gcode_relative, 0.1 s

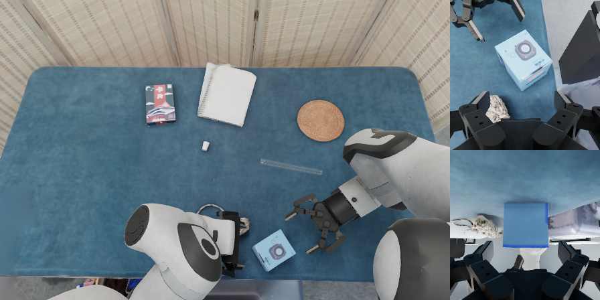R 319 -185 75, -50 76 -43, -84 -55 0, 85. L 283 -38 102, -2 -57 -82, -100 3 0, 85. Camera 230 -7 857, 38 3 -92, 5 -100 -1

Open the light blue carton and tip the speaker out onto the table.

T1 G91 G1 X-0.6 Y1.0 Z-2.5
